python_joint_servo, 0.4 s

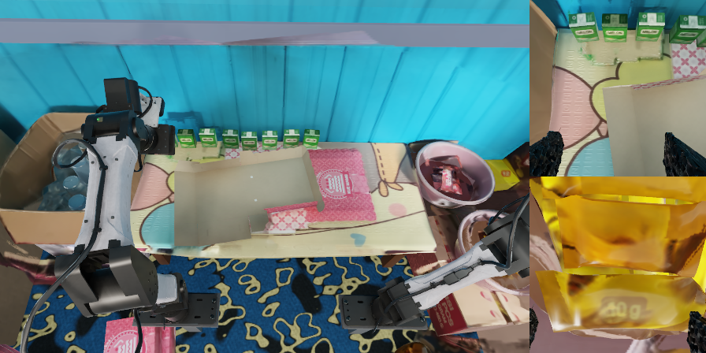R joints -70 115 85 -63 0 -46, 122 -598 52, -2 5 -100, -42 -91 -4, 94. L joints 10 78 82 -59 6 8, 338 305 264, 57 0 -82, 0 -100 0, 64. Camera -147 49 854, 55 -1 -83, 1 -100 1
right.servo_j([-1.226, 2.004, 1.475, -1.094, 0.000, -0.806])
right.gripper.move(0.094)
left.servo_j([0.180, 1.353, 1.427, -1.038, 0.103, 0.142])
left.gripper.move(0.064)

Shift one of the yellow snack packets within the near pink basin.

right.servo_j([-1.226, 2.006, 1.461, -1.028, 0.000, -0.805])
